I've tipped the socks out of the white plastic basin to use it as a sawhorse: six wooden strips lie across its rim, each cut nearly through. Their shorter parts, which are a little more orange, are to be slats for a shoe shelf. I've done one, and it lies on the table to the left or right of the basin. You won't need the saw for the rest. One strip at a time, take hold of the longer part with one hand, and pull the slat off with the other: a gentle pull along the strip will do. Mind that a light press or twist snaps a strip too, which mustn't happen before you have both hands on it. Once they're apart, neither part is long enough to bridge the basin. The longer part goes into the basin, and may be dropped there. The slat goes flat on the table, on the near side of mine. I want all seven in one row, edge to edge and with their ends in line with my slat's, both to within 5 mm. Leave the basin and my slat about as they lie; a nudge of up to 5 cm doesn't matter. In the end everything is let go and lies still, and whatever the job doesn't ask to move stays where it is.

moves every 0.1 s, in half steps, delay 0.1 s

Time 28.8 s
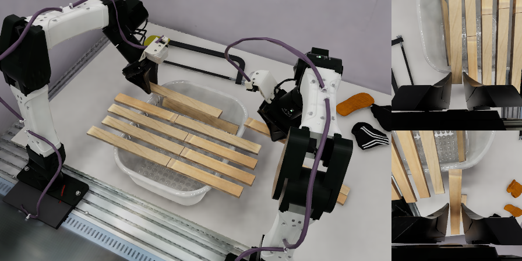C551 R552682395463588529554495584028 L473682435560573467450502413028

R587524410515490497490 L549516499499488506490
R570550424514488500490 L533518510500490507490
R536586448516488499490 L516518518503490508514
R520606475521488496490 L506518520503492508500
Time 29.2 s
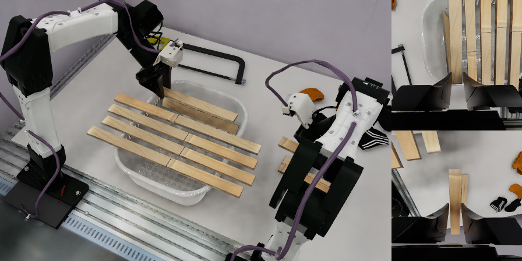C551 R570687380466588533557491582028 L481682431561572467452501412028

R506624501526492493490 L501516521504494507512
R505630518530496490490 L499516520505494508500
R509612532530498488490 L499514517505494508500
R515590538528500489490 L499510517505494508500
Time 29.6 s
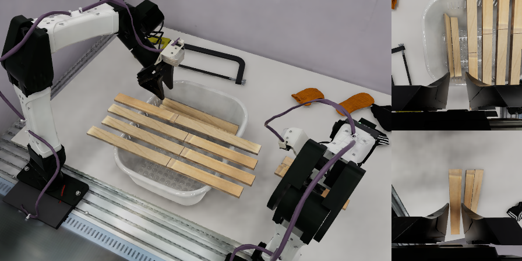C551 R570709374465587534555490583028 L482682432562572467453500412041

R518560543525498491490 L459496514508494505500
R515544538520498494490 L421484510511496502500
R506524527516498499490 L368486502513496501500
R498510518513498501490 L326492493514498500500
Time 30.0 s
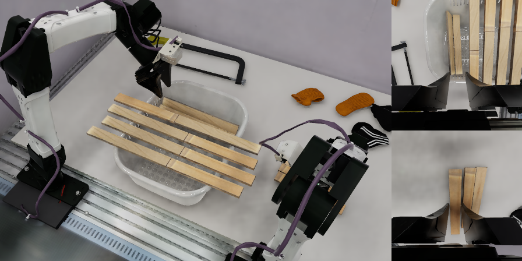C551 R572719378470587540555481582028 L478681434563572471455503411041

R493502512509498503490 L333512481513502501500
R489504505506498506490 L362532475508508502500
R485504503504498507490 L421546473501512502500
R484504501504498507490 L459552474497512502500
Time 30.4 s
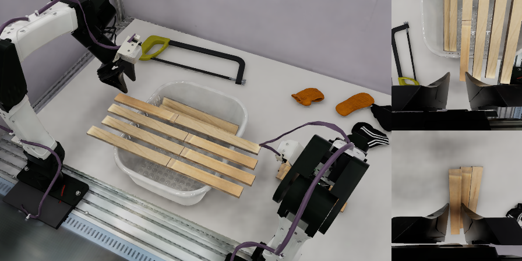C551 R574720379472586543554478581028 L455679435565574481460511409041

R486504500504498507490 L486538478496510500500
R490502499 L494526483497508499500
R497500502 L497516488
L498514489
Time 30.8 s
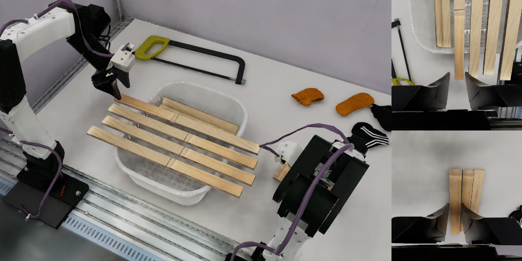C551 R572720379469584544555478581028 L452683433563574479457511410041

L497514488
L496512486
L495510489
L497504492
